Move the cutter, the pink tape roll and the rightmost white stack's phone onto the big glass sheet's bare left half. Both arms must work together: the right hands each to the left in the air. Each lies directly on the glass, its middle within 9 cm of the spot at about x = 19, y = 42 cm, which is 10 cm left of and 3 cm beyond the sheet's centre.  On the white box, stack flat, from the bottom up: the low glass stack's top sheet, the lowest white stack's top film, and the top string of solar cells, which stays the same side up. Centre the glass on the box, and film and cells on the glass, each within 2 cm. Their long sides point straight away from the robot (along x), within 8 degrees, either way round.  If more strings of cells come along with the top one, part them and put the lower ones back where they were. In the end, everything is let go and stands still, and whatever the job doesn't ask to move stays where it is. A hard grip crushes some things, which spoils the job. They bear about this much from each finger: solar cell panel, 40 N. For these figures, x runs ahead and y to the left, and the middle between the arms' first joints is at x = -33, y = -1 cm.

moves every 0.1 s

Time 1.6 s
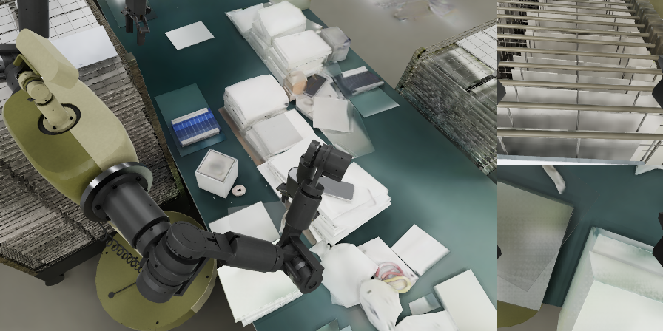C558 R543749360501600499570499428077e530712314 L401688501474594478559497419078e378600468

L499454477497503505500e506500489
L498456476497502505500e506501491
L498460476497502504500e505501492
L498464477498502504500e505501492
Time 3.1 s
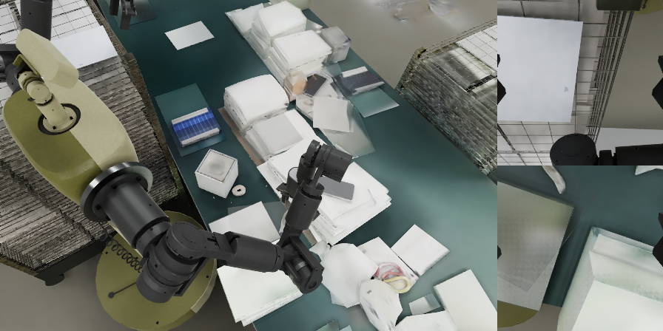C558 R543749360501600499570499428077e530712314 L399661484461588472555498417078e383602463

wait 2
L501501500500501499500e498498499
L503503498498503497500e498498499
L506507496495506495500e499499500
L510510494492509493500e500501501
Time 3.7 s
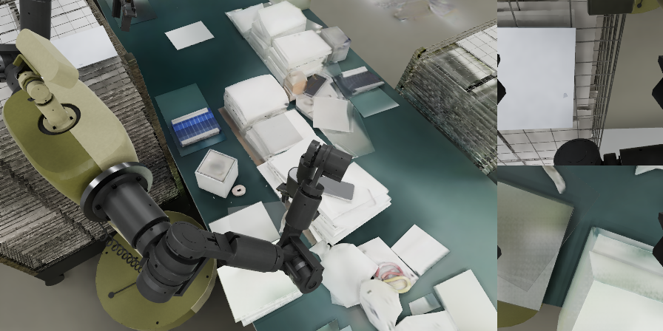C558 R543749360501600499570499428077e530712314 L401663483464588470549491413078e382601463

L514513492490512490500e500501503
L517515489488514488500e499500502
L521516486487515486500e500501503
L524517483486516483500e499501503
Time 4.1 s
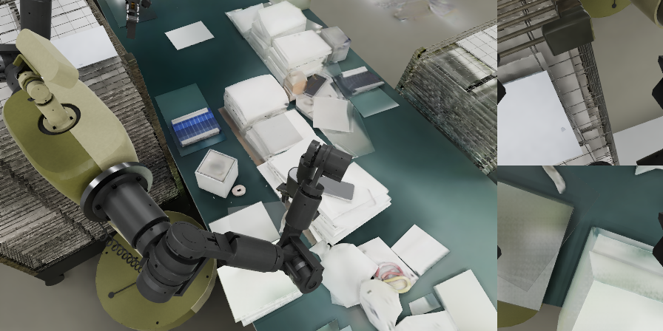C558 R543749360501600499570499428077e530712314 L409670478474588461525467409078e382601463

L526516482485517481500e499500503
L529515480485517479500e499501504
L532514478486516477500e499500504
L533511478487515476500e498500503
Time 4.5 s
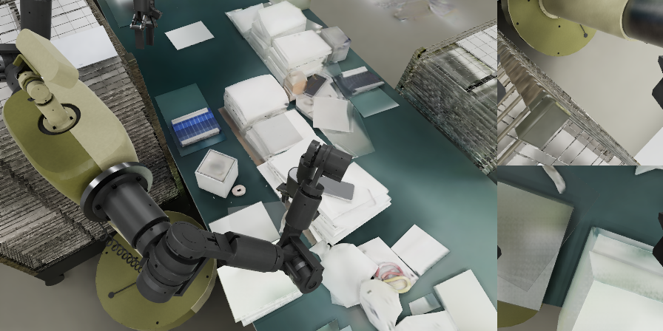C558 R543749360501600499570499428077e530712314 L422676469491584447487446417078e382602465

L535508478487513474500e499501504
L537506479488512473500e499501504
L537503481490510473500e499501504
L538501483492508472500e498500503
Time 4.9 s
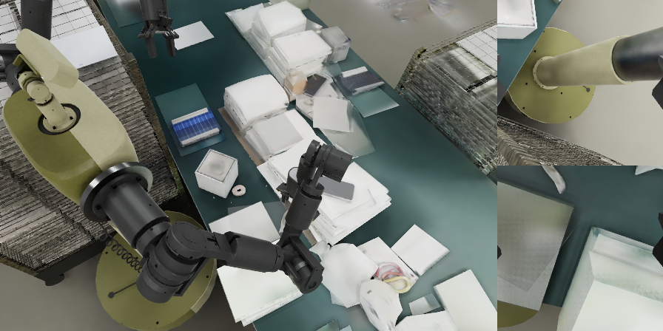C558 R543749360501600499570499428077e530712314 L438679461513573433450447432078e381602467

L537499486494505473500e498500503
L535497490495503474500e499500503
L534496494496502475500e499501504
L533495498498500477500e499501504
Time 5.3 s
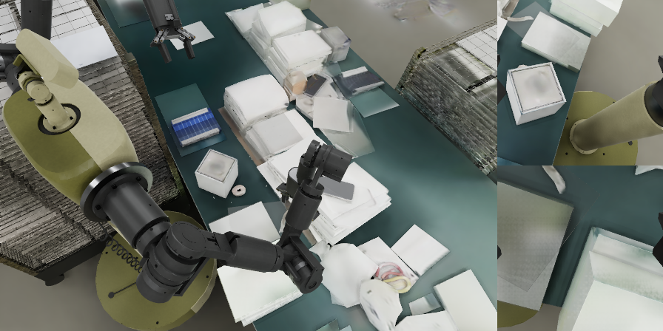C558 R543749360501600499570499428077e530712314 L453678457536559428429467438078e381602468

L530496501499498479500e499501503
L526497503500497481500e499500503
L523497505501497483500e499500503
L519497506502497486500e499500502
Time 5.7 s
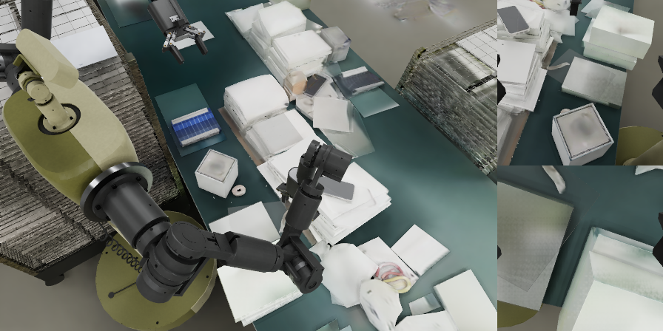C558 R543749360501600499570499428077e530712314 L462676458551549429424487436078e380603469

L516499506501496489500e499500502
L512500505501497492500e499500501
L508500505501497494500e499500501
L504499503501498497500e499499500
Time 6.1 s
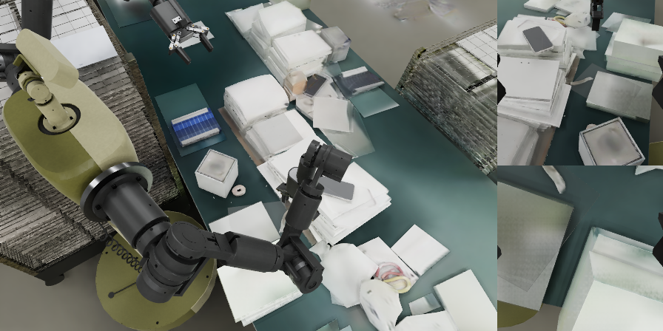C558 R543749360501600499570499428077e530712314 L468676460561542433426498432078e380603470

Le499499500
hold
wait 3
R503501504500503500500e500499502
R512503514501510499500e500498507
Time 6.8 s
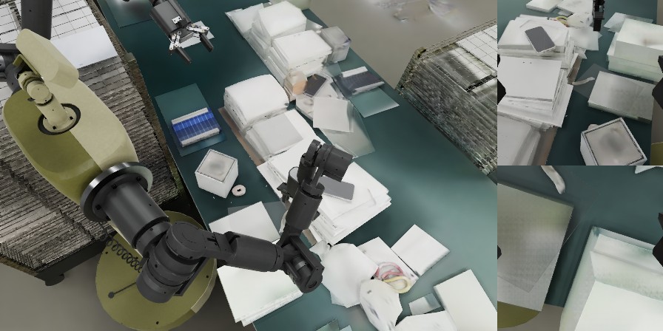C558 R543749360500600499568499427077e530712315 L468676461561543433427499432078e380603470

R523505527503519497500e499496514
R533508536503526495500e498494521
R541511540502531493500e497491526
R546513538502533492500e496489528
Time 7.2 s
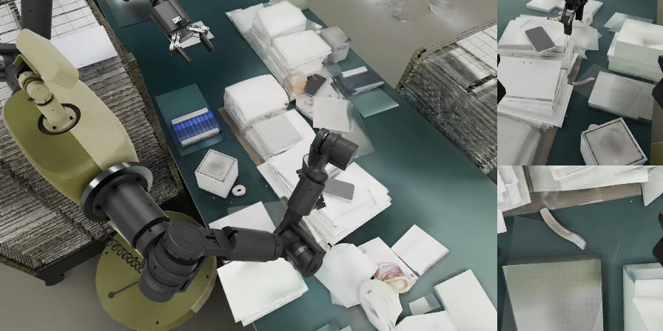C558 R559753376509600501529498404077e529709324 L468676461561543433427499432078e380603470

R551513534501533489500e495487530
R552512527499532486500e494485530
R549508521499528484500e493484529
R545504516499522484500e493485526
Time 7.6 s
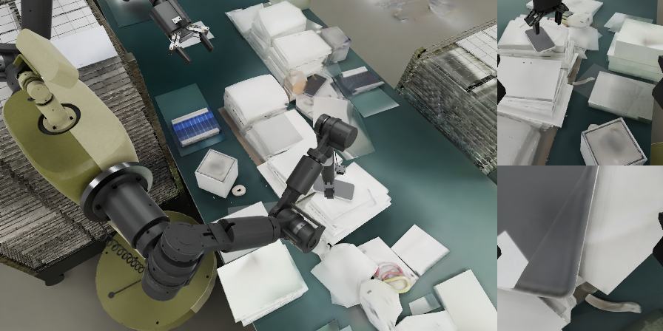C558 R580758387528596493483497401077e526703336 L468676461561543433427499432078e380603470

R538501511499517486500e494486522
R528499508499512488500e495489517
R516498505499507493500e497493510
R506499502500502498500e499497504
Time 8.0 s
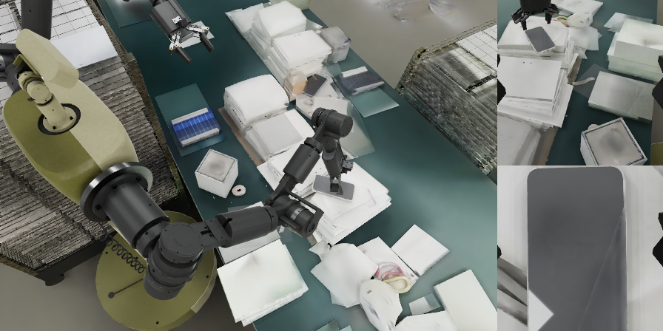C558 R590758390540591486468500405077e524699342 L468676461561543433427499432078e380603470

hold
hold
hold
hold
R500510500e498505499
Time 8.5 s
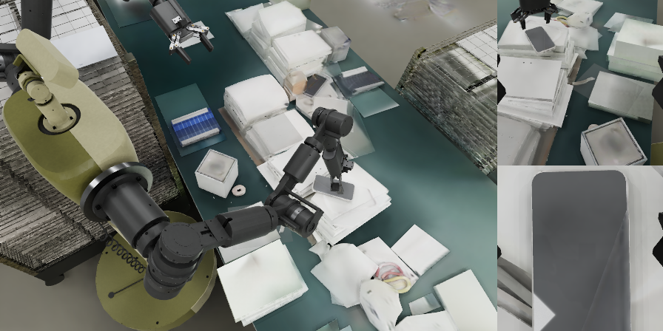C558 R590758390540591487468500405077e524699342 L468676461561543433427499432078e380603470

R500531500e495513496
R500536499500499500500e494515495
R499519499e497508497
R500504500
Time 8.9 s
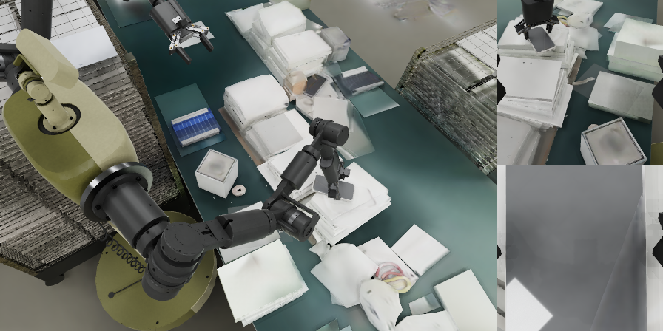C558 R590769389540591487469500405077e522703341 L468676461561543433427499432078e380603470

hold
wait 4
R500500501
R500501501
R500502500
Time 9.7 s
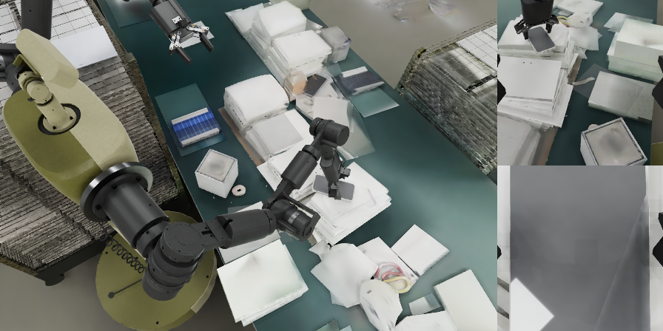C558 R590768390540591487469500405077e522703341 L468676461561543433427499432078e380603470

R500503500
R500503500
hold
R500502500
R500503500
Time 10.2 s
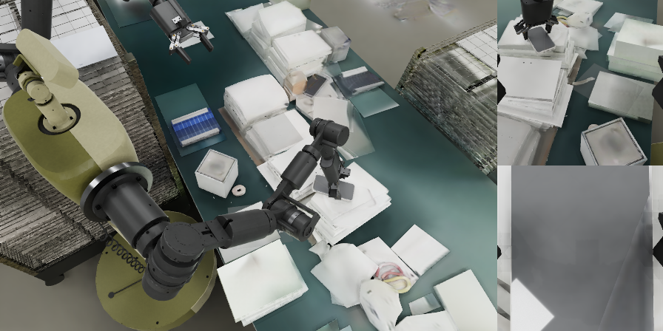C558 R591769390540591487469501405077e522703341 L468676461561543433427499432078e380603470

R500503501
R500500500
R500500500
hold
R499500501
R499499500
hold
R500496501
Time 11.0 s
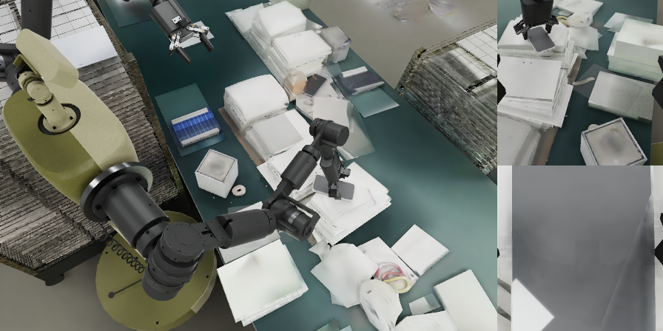C558 R591769390540591487469500405078e522703341 L468676461561543433427499432078e380603470

R500493501
R500496500
hold
hold
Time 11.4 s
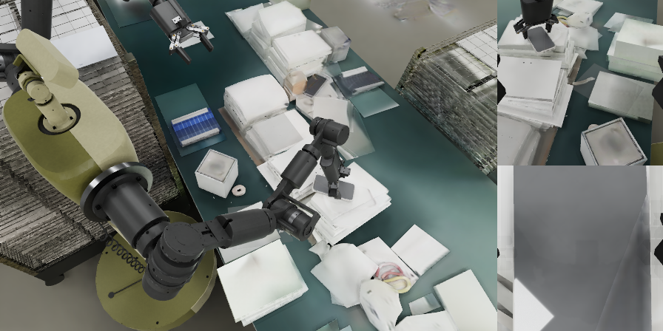C558 R590768390540591487468500405078e522703341 L468676461561543433427499432078e380603470

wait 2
R500501500
R500502500
R500503500
R500503500
R500502500
R500502500
R500502500
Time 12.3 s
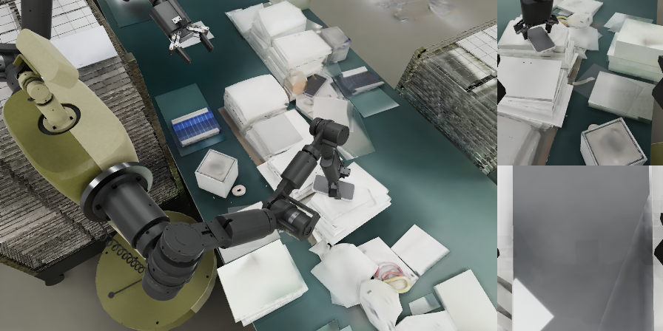C558 R591769390540591487469501405078e522703341 L468676461561543433427499432078e380603470

R500502499
R500502500
R500503500
R501503500
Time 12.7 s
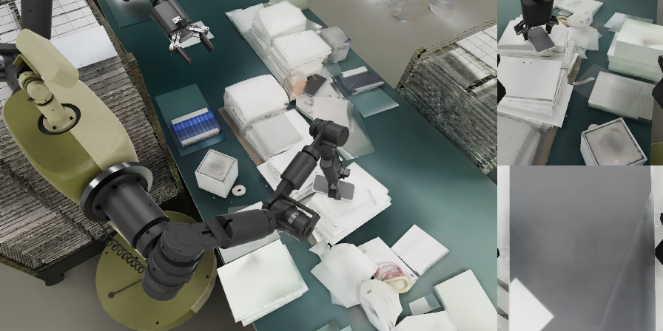C558 R591770390540591487469500405078e522703341 L468676461561543433427499432078e380603470

R500503500
hold
R500502500
hold
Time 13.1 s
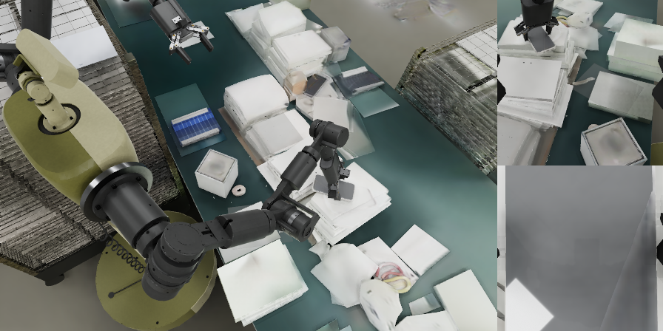C558 R591770390540591487469500405078e522704341 L468676461561543433427499432078e380603470

R500502500
R500503500
R500503500
hold
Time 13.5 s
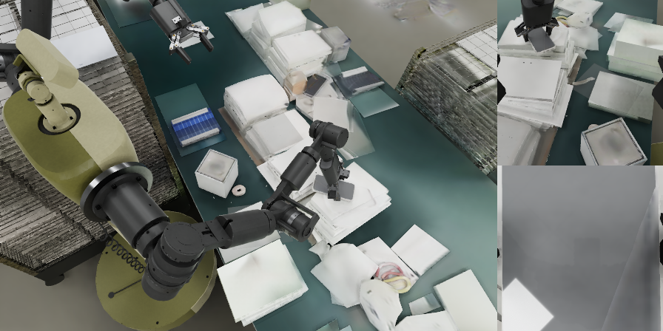C558 R591771390540591487469501405078e522704341 L468676461561543433427499432078e380603470

hold
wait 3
R500500500500500500487
R500500500500500500487
R500500500500500500490
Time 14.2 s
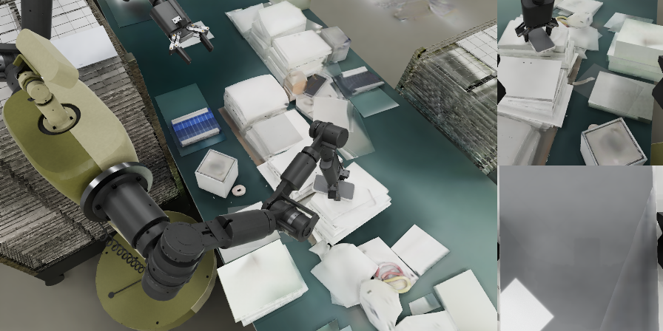C558 R591771390540591487469500405076e522704341 L468676461561543433427499432078e380603470

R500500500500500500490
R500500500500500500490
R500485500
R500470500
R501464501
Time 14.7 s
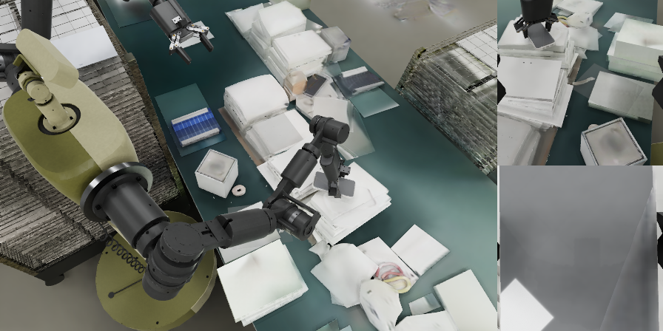C558 R590766390540591487469500405076e523702341 L468676461561543433427499432078e380603470

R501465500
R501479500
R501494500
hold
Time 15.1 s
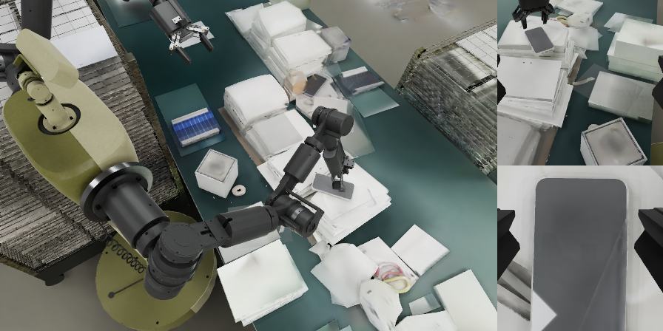C558 R591756390541591488469501405062e525698342 L468676461561543433427499432078e380603470

hold
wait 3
R500500500500500500515
R500500500500500500515
R500500500500500500512
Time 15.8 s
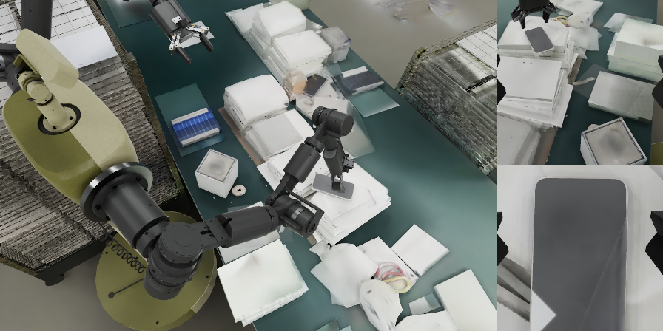C558 R591756390540591488469501405073e525698342 L468676461561543433427499432078e380603470

R500500500500500500505
hold
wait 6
R499507500501501503500e501498501
R496521501503502509500e502495502
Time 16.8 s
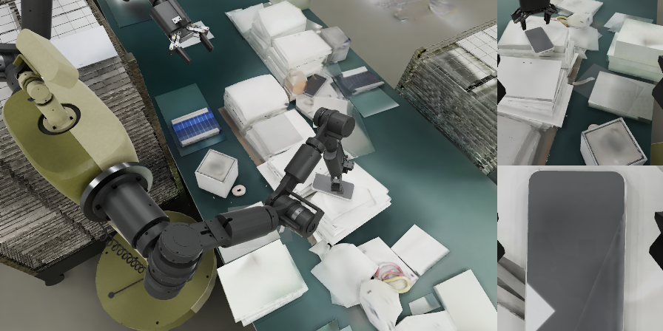C558 R590760390536592488468500405075e525698342 L468676461561543433427499432078e380603470

R492530502505502514500e503493503
R492524502504502511500e502494502
R497510501502502505500e501496501
hold
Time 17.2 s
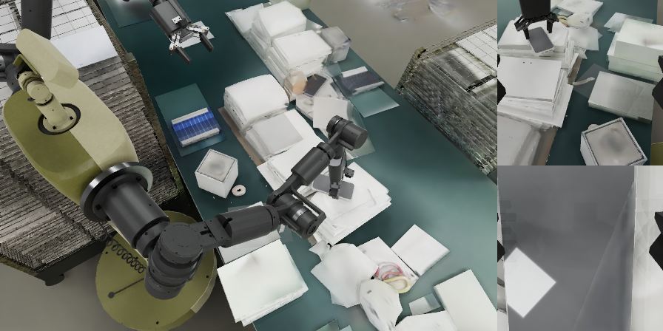C558 R588768390524597491465500406075e526696343 L468676461561543433427499432078e380603470

hold
hold
hold
R500500502e499500501
R501502504e499498503
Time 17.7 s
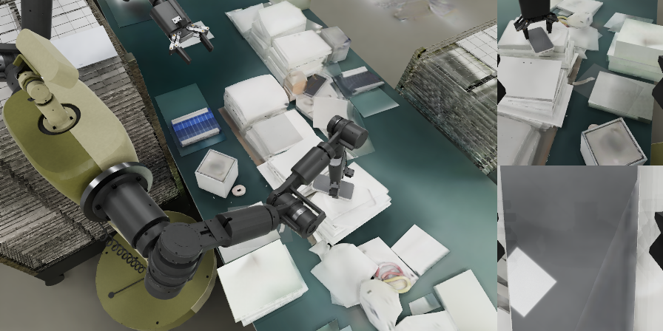C558 R588768391524597491465500406075e525696343 L468676461561543433427499432078e380603470

R501503504e499497503
R501501502e500499501
hold
hold
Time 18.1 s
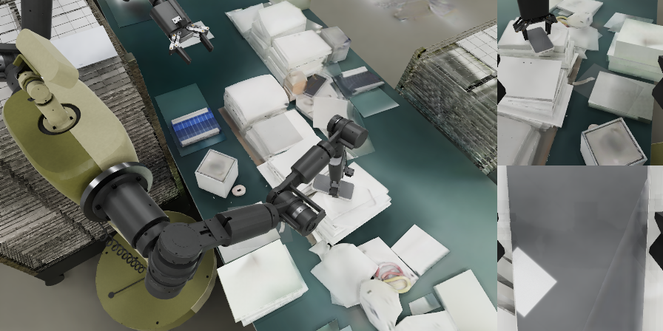C558 R588768391524597491465500406075e525695344 L468676461561543433427499432078e380603470

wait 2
R500501499
R500502499
hold
R500501500
R499502499
R499503499
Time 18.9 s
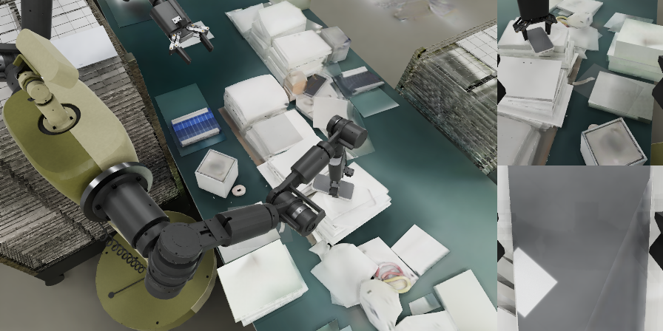C558 R588769391524597491465500406075e525695344 L468676461561543433427499432078e380603470

R500503500
hold
R500502500
R500503500
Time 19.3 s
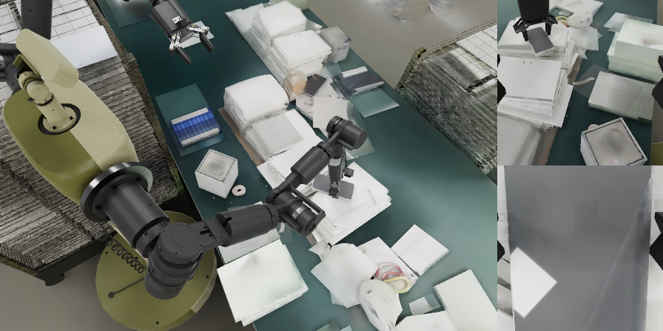C558 R588769391524597491465500406075e525695344 L468676461561543433427499432078e380603470

R500503500
R500500500
R500500500
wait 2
R500500499
R499499498
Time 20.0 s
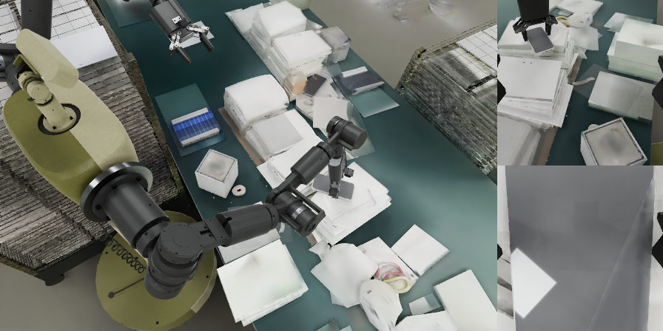C558 R588769392524597491466500406076e525696344 L468676461561543433427499432078e380603470

R499499498
hold
R500501500
R500502500
R500502500
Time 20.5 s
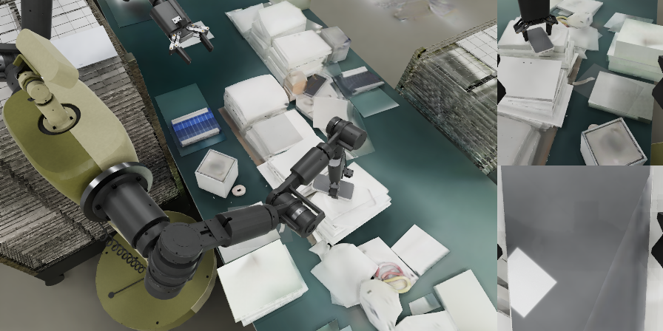C558 R588770391524597491465500406076e525696344 L468676461561543433427499432078e380603470

R500503500
R500503500
R500502500
R500502500
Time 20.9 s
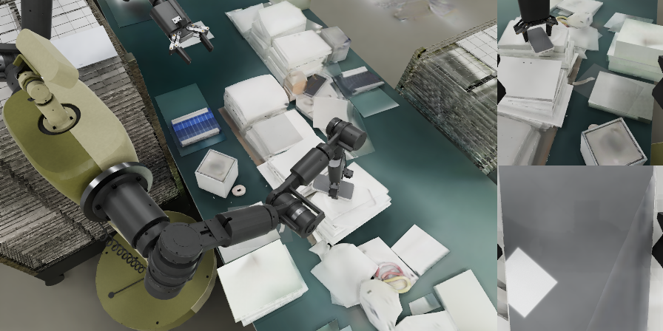C558 R588770391524597491465500406076e525696343 L468676461561543433427499432078e380603470

R499503500
R499502499
hold
hold
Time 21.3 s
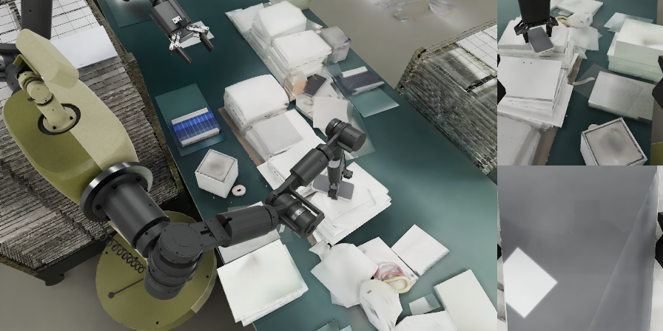C558 R588771391524597492465500406076e525697343 L468676461561543433427499432078e380603470

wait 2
R500500500500500500489
R500500500500500500489
R501500500500500500490
hold
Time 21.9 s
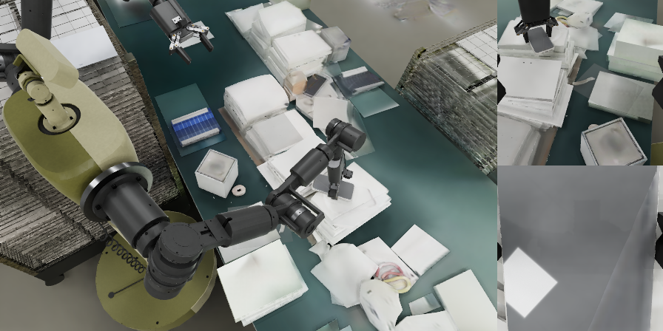C558 R588771391524597492465500406076e525697343 L468676461561543433427499432078e380603470

hold
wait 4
R499495500
R500490500
R500481501
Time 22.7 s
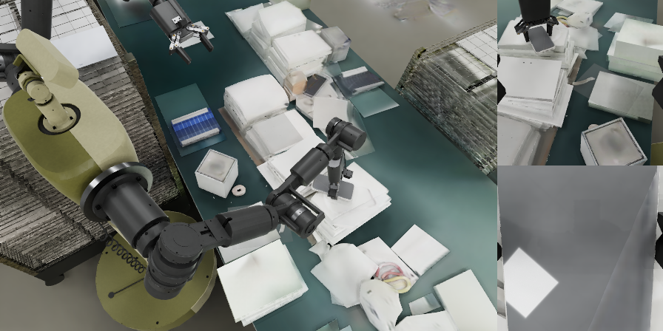C558 R587769391524597491465500406076e525696343 L468676461561543433427499432078e380603470

R500473501
R501469501
R501467500
R501480500
